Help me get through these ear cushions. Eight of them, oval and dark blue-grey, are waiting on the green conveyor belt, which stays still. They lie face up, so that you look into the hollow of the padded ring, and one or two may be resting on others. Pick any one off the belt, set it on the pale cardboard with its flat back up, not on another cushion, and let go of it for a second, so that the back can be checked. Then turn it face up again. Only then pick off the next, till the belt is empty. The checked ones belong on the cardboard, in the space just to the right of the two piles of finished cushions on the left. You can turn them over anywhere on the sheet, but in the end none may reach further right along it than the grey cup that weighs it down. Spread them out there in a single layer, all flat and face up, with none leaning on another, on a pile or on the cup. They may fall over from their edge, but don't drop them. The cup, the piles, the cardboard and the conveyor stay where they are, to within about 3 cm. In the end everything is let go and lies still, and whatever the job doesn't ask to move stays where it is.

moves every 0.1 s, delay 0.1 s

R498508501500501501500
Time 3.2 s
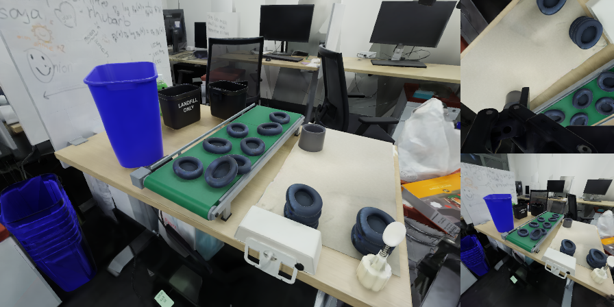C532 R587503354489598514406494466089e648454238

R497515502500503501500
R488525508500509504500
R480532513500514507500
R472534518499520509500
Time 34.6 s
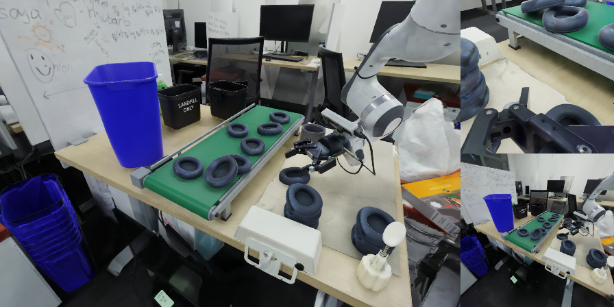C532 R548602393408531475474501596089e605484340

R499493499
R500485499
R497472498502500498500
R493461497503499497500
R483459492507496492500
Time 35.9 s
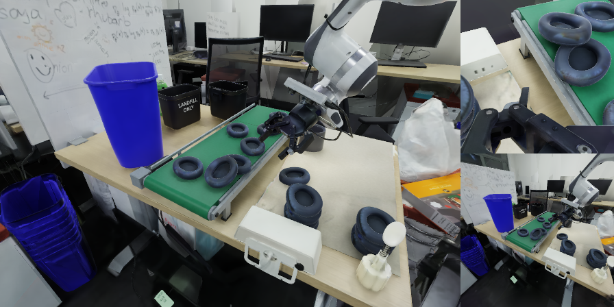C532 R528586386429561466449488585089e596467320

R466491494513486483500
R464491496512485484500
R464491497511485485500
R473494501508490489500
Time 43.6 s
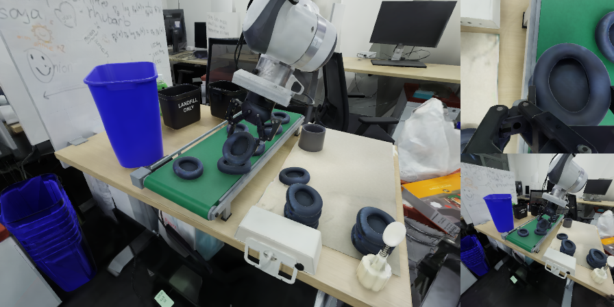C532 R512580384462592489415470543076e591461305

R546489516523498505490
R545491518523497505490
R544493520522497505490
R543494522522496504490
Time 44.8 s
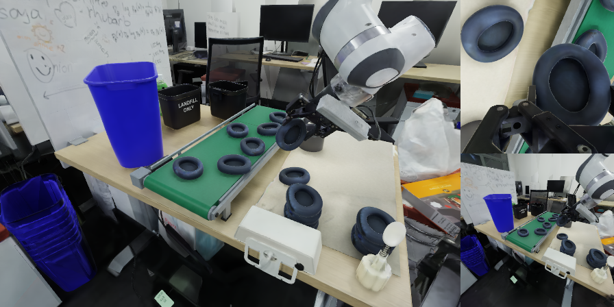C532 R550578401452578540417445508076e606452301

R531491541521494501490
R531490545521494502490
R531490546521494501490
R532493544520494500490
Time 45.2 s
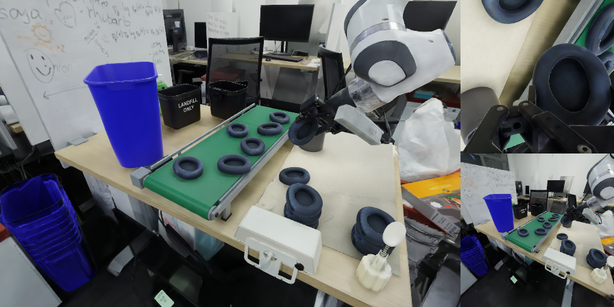C532 R561577409450570552416445494076e608452303

R532496542520493499490
R532497542519493498490
R533498543519493497490
R534497543519494497490
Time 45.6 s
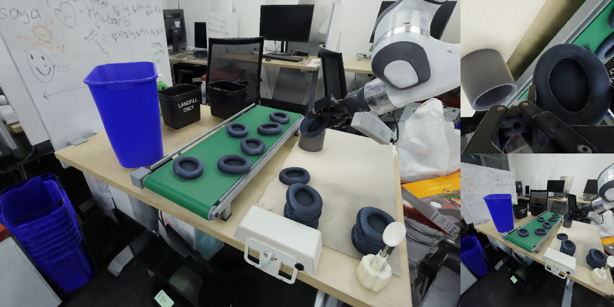C532 R572576418448561560416450479076e610453306

R534497544519494496490
R534497545518494496490
R534497546518494495490
R534497548517494494490
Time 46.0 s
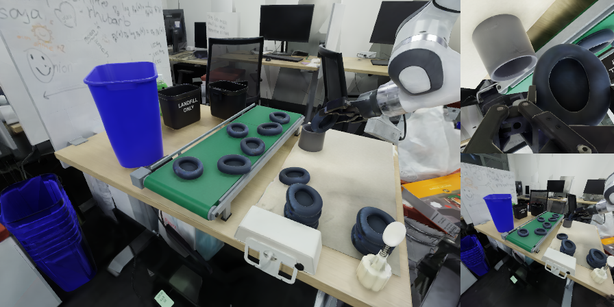C532 R584576426447553566416457467076e612455310

R534496550517493493490
R533496550516493492490
R533497550516492491490
R533498550515491490490
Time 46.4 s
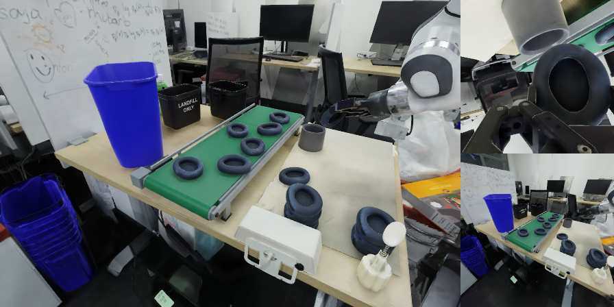C532 R595576435448547571415467459076e613457315

R532504550514491489490
R532508550514491489490
R529517548512491489490
R528523546511490489490
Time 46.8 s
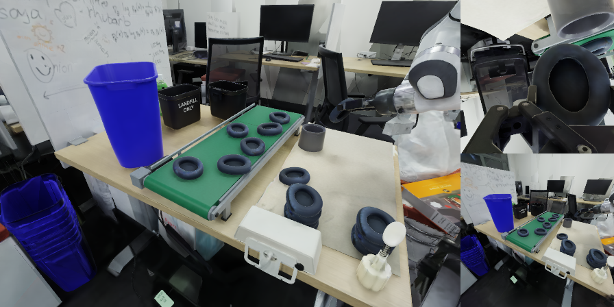C532 R605576445448543574415481451076e613462322

R525530543510490490490
R522535542510491490490
R517538537508492492490
R512537532507493493490
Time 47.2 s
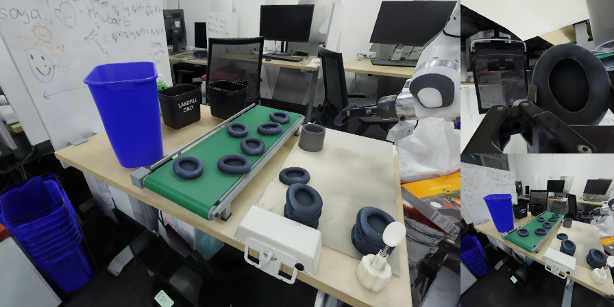C532 R614584452448542574417492445076e613471331

R507531528506494495490
R503525525506495497490
R500520522505496498490
R498515520505497499490
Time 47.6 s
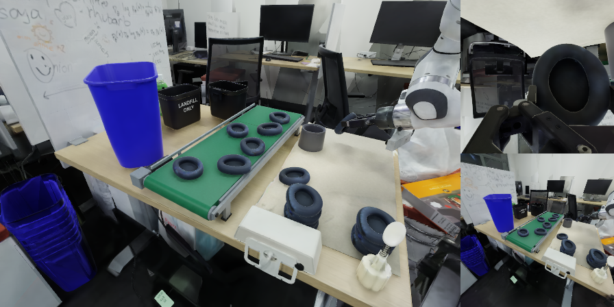C532 R617595455447544573418497442076e612479338

R498512518505497500490
R497509517505498500490
R498507517505498500490
R498507517505498500490
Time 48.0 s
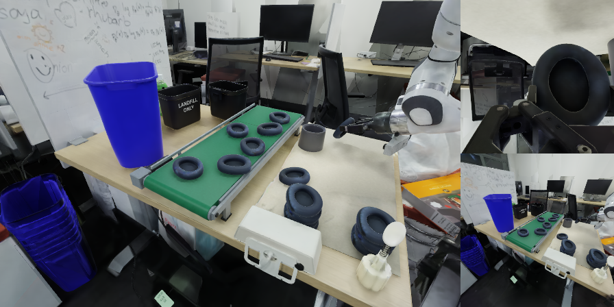C532 R617600456447544573418498442076e612483341

R498506516505497500490
R498505516504497500490
R498502516504497501490
R498500516505498501490
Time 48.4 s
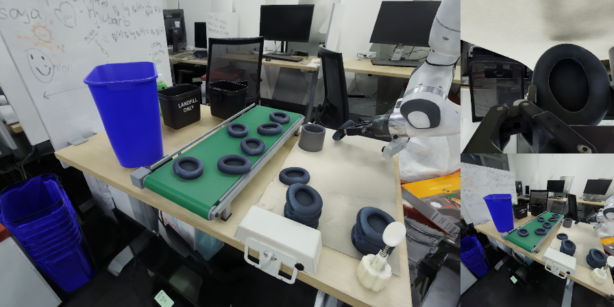C532 R617602456447544573419498442076e611484342

R498498515505498501490
R498498515504498500490
R497497515504497500490
R497497515504497500490
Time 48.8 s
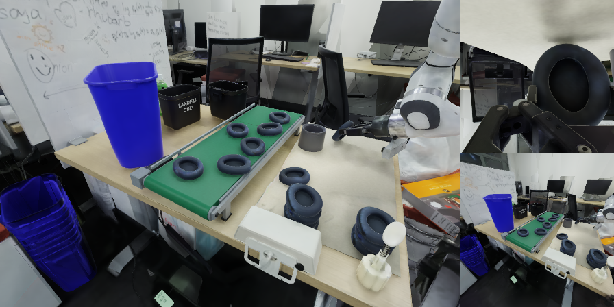C532 R617602457447543573419498442076e612485342

R498499512504498500490
R499501508
R500502504
hold
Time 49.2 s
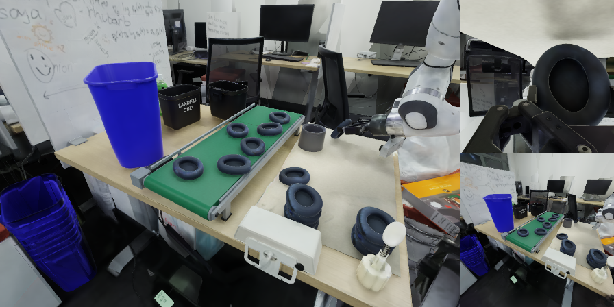C532 R616602460446541573420500440076e612487343

hold
R500498500
R500498499
R500498499
R500498499
R500498498
R500498498
R500498498
R500498498
R500498498
R500498498
R500498498
R500498498
R500499498
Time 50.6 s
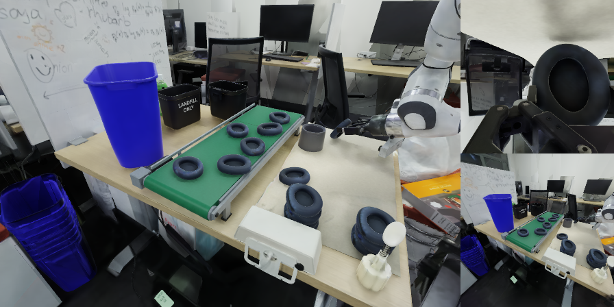C532 R616602460445541573420500440076e612488344

hold
hold
hold
hold
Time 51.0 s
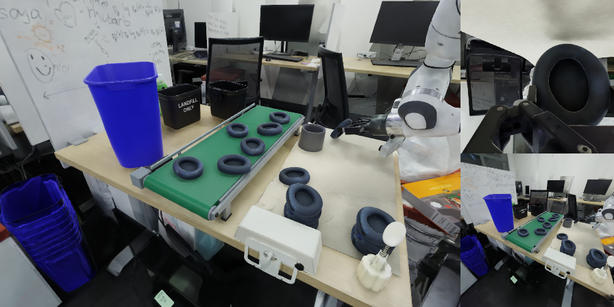C532 R617602460446541573420500441076e612487343

R499500500500500500514
R499500500500500500514
R499500500500500500514
R500500500500500500506
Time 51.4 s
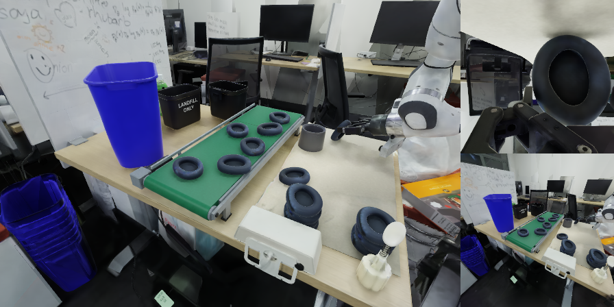C532 R616602460446540573420500441086e612487343

R508497489496500497500
R516493479492499494500
R522492471490499492500
R523490470489500492500
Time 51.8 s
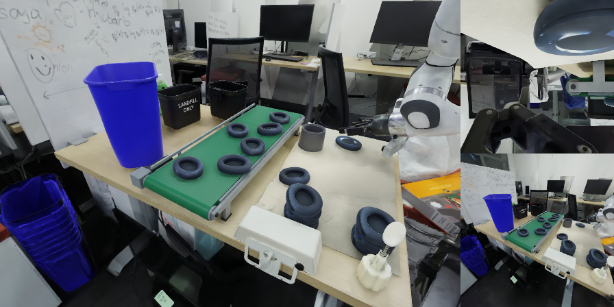C532 R619602457446544572420501440089e612485342

R520491471489500493500
R512494478491500496500
R509498482492500496500
R509501484492500496500
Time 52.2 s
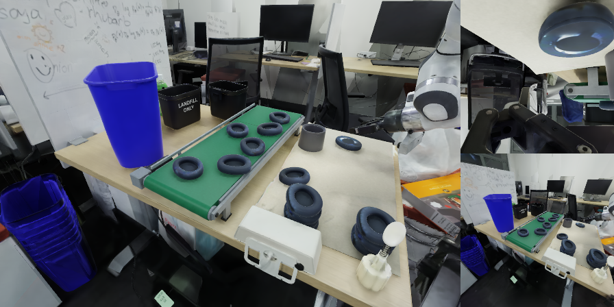C532 R624599451449552569420501440089e613479338

R509503486492500496500
R509502488493501497500
R509501489493501497500
R509500490493501497500
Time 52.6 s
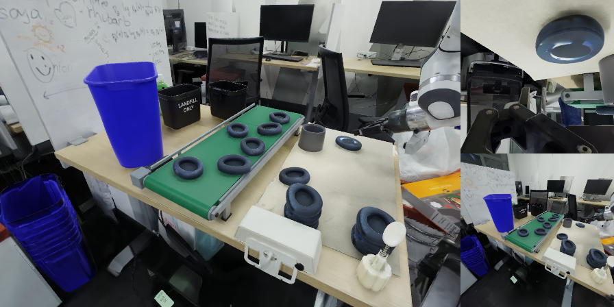C532 R626599447450556567420501440089e613477337

R509500490494500497500
R509499491494500497500
R507500494495501497500
R505500496495501498500
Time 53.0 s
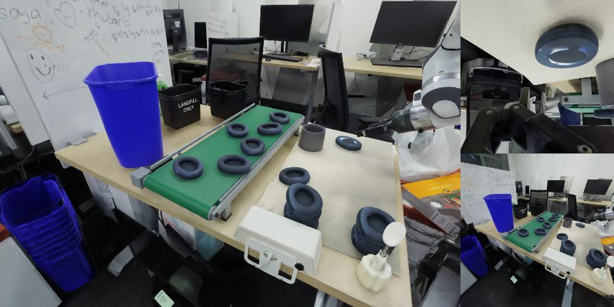C532 R628599444451558565421501439089e613475336

R504500498496501498500
R503500499496501498500
R504500499496501498500
R504500499497501499500
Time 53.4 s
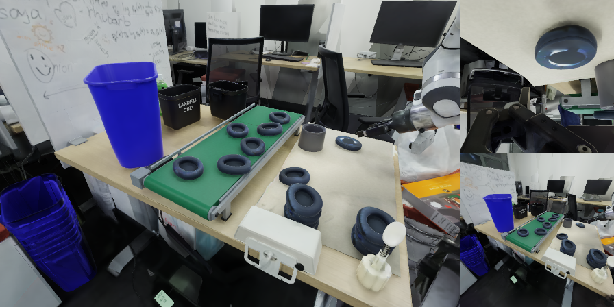C532 R628599444452559564420501440089e613475335

R503499500
R502500500
hold
hold
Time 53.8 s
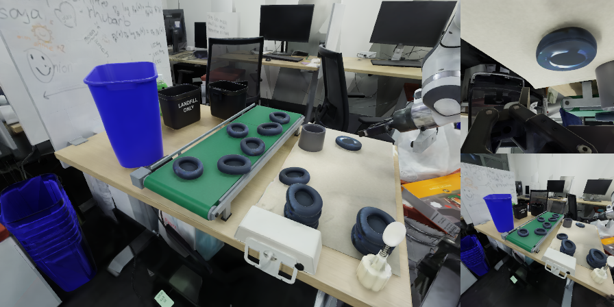C532 R629599443453561563420500440089e612475335

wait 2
R499513501
R498526501
R498526501
R496532504
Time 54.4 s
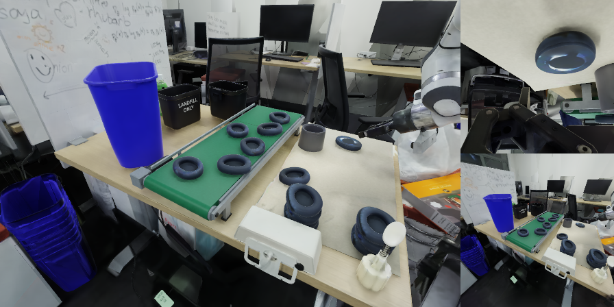C532 R628601442453562563420499440089e612475336

R496532509502499500500
R495530513
R497524514503499500500
R497521516503499500500
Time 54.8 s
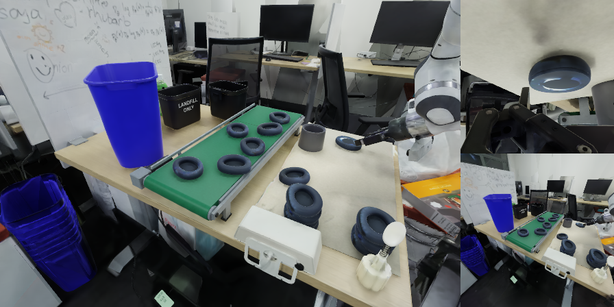C532 R627608441453564561420499440089e610479338

R498518517504499501500
R498516517504500501500
R498515516504500501500
R499513514504500501500
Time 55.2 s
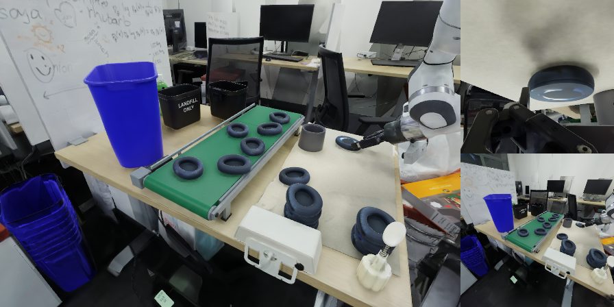C532 R626612443453564561420499440089e609483340

R499512514504500501500
R498512515504500501500
R498512516504500501500
R499511514504500501500
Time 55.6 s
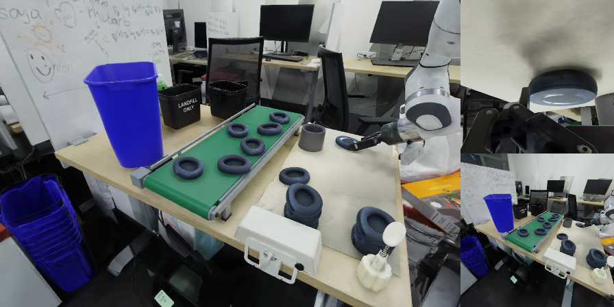C532 R625613445453564561420499439089e609485341

R500510513503500501500
R501509511503500501500
R502508510503501501500
R502507509503501501500
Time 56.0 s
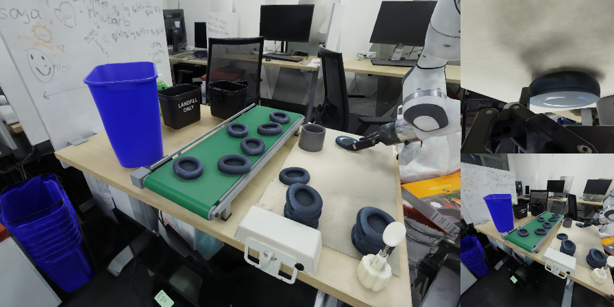C532 R624614446453564561421499439089e609486342

R502507509503501501500
R502507508503500501500
R502505506
R500502503
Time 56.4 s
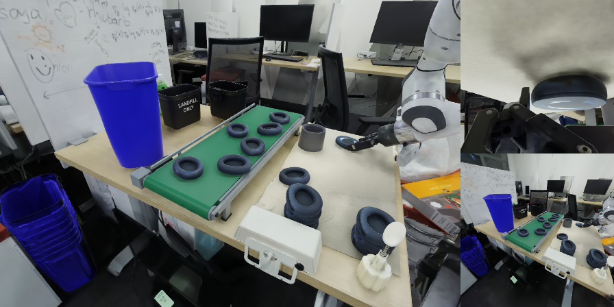C532 R625616447453563562420500440089e610487343

R499499501
R497498500
R498497499
R499498499
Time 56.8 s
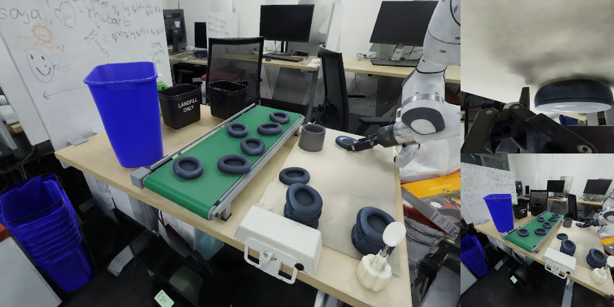C532 R625617448453562563420500440089e610488344

R499498499
R500498498
R500499498
R500499498
R500499498
R500499498
R500499498
R500499498
R500499498
R500499498
R500499498
R500498499
R500498499
R500498499
R500498499500500500466
R500498499500500500466
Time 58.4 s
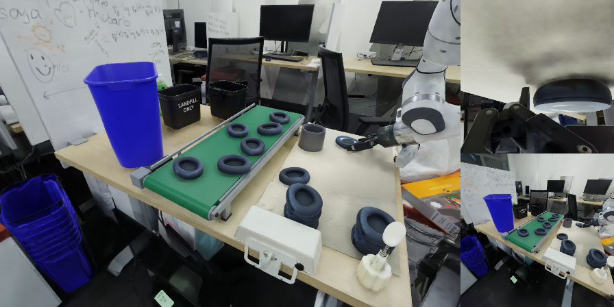C532 R624616448452562563420500439088e610488344

R499499500500500500469
R499499500500500499479
R499492500500500499481
R499485500500500499481
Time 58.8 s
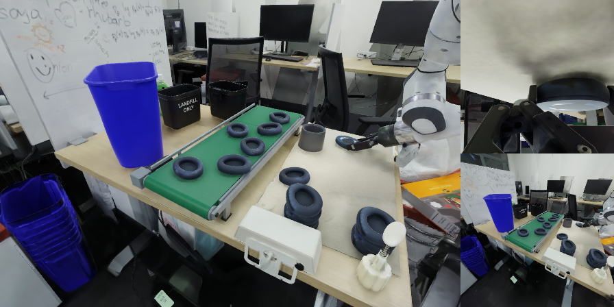C532 R624616448452561563420500440075e611487343

R497472498497502502481
R495463496494503505490
R490462493488506510490
R486465491484509514490
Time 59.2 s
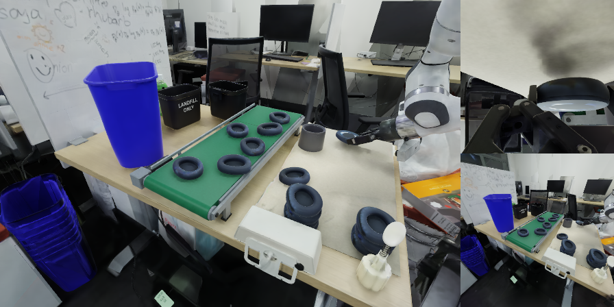C532 R623609448451560563420496440074e611483341

R484472489481511515490
R483478489480512516490
R483482489479513516490
R482483489479513516490
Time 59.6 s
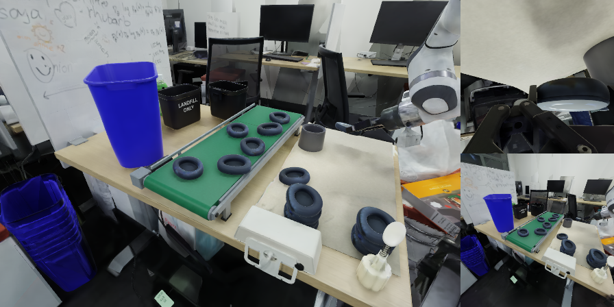C532 R618599446446561558418474450074e612476336

R482483490479513515490
R482482491479513515490
R482480491478513515490
R483480491478513515490
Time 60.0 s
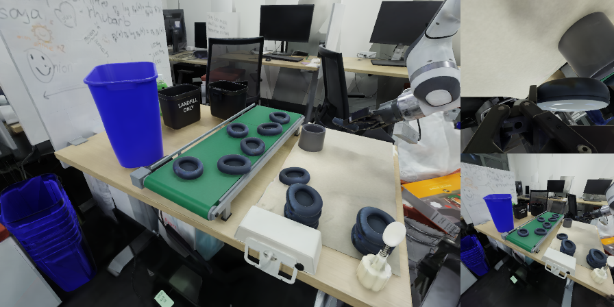C532 R612593443441561553419451466074e613472333

R483479491478514515490
R482479491479514515490
R481480491479514515490
R481481491479513515490
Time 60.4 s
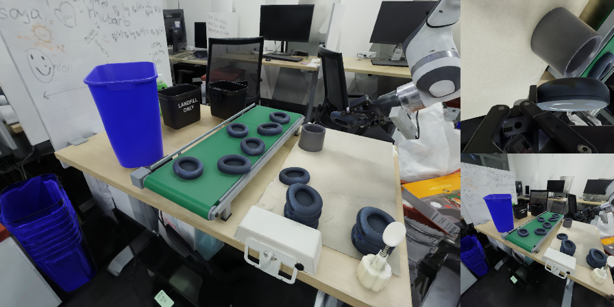C532 R607587441437561548426433488074e614467329

R481483491478513515490
R481485491478513515490
R480487491478513515490
R480490491478513515490
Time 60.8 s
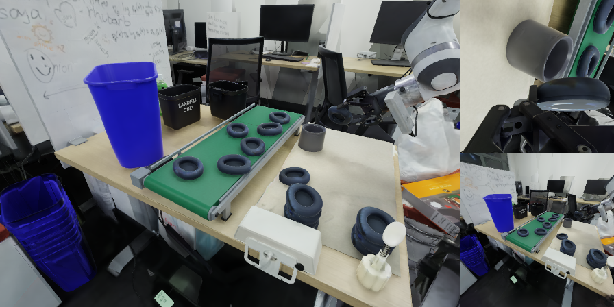C532 R601581439433560545438422511074e615464326

R480492491478513515490
R480494491478513515490
R480496491478513515490
R480497491478512515490
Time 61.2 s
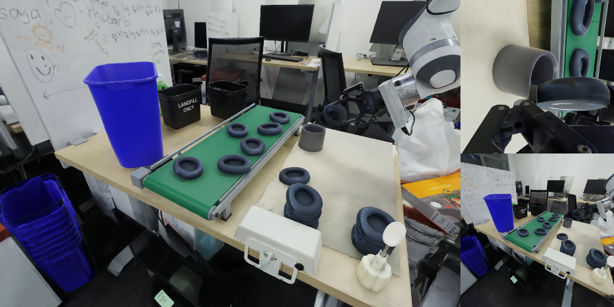C532 R595579436430557542454418533074e615463324

R480497492478513515490
R480497493478513515490
R480496493478513516490
R480496494478514516490
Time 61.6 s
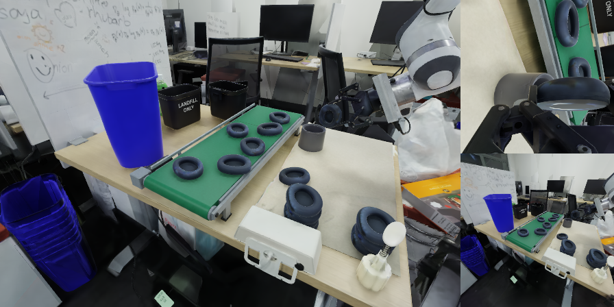C532 R589578433426555539471421554074e615462323

R480495495478514516490
R480495495478514517490
R480495495478514517490
R481496495478514517490
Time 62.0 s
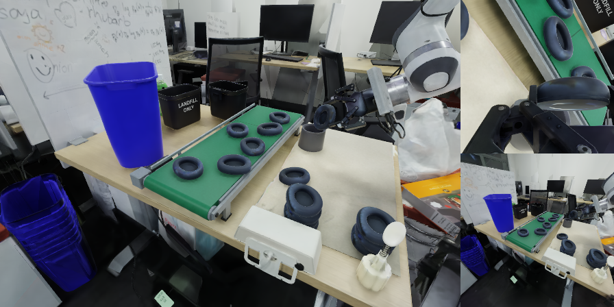C532 R583577431422551538490431572074e615462322

R481498496478514517490
R481500496478514517490
R481506496478514517490
R481511496478514518490
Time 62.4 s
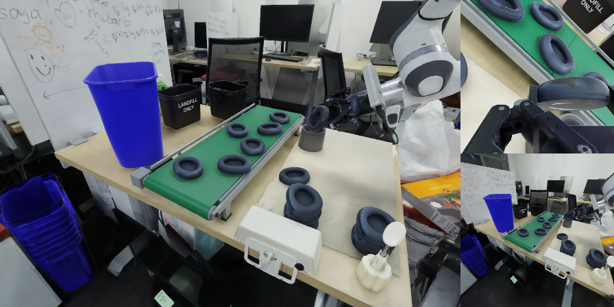C532 R576577428419546538509446584074e614461322

R481518496477514518490
R482524497477513518490
R482530499477512518490
R481534500477512518490
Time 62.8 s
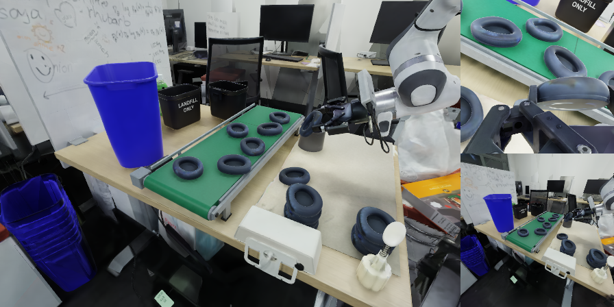C532 R570580424417540539527467590074e613463323

R483538501479511517490
R485538502481510516490
R488534504484508513490
R493530507488506510490
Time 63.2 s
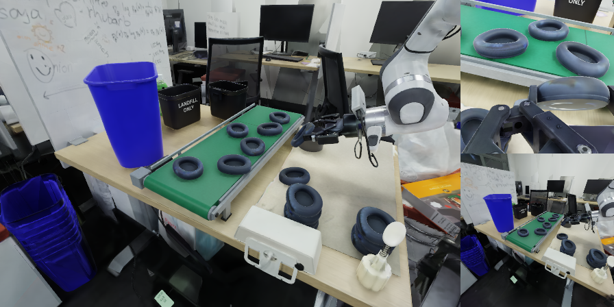C532 R564589421415534541539488591074e611468328

R496526510492504507490
R498522513494503505490
R498520513495503504490
R498518513495502503490
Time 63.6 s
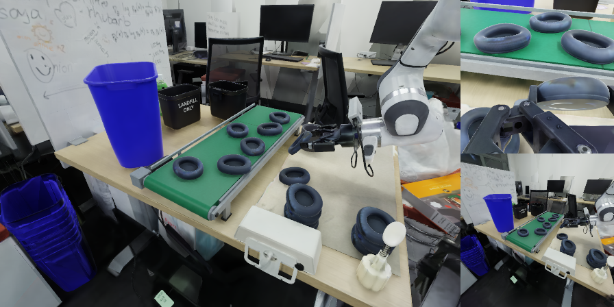C532 R563595420415532541542495591074e611472332

R498518512496502503490
R498517512496502503490
R498518512496502503490
R498516511497502503490
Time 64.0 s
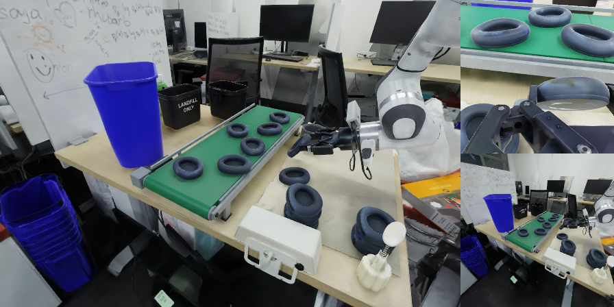C532 R563598421415532541543496590074e610474333

R499514511497501503490
R499511511497501503490
R499509511497501502490
R499508511497501502490
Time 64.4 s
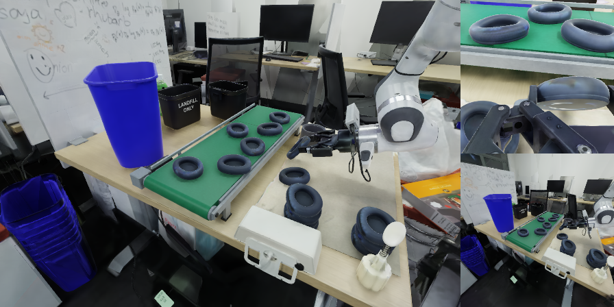C532 R563600421415532541543497590074e610475335

R499508510497501502490
R499508509497501502490
R500507506
R500505503
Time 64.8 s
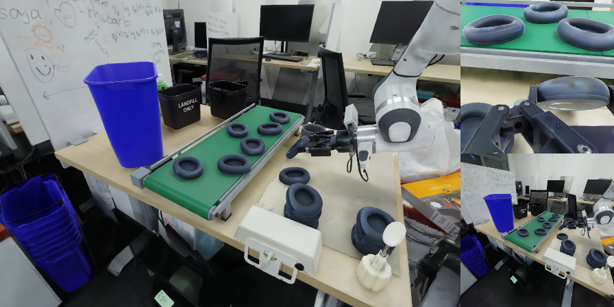C532 R563601423415531542544499590074e610477336

hold
hold
R499497498
R500497498
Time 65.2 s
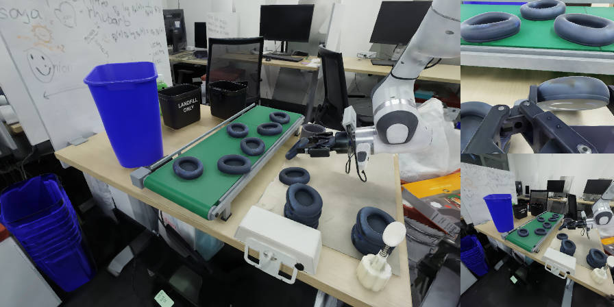C532 R563602424415531542544500590074e610478337

R500497498
R500497498
R500497498
R500497498
R500497498
R500498498
R500498498
R500499497
R500500497
R501500497
